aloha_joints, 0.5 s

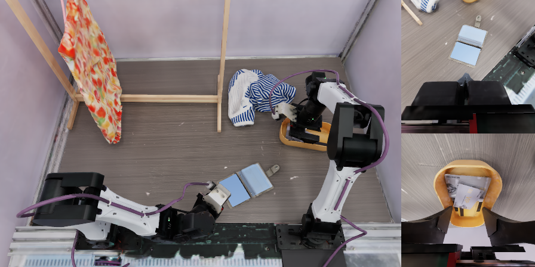R joints -5 113 78 -55 -4 -84, 353 -356 36, 1 8 -100, 98 -20 0, 80. L joints -92 87 28 21 -41 -27, 89 -30 58, 63 -61 -48, -70 -72 0, 0. Camera -172 0 960, 50 2 -87, 0 -100 -3
[-1.601, 1.518, 0.485, 0.365, -0.715, -0.469, 0.00, -0.093, 1.968, 1.366, -0.957, -0.077, -1.462, 0.91]

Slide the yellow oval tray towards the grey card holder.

[-1.601, 1.518, 0.485, 0.365, -0.715, -0.469, 0.00, -0.096, 1.971, 1.362, -0.952, -0.072, -1.464, 0.70]
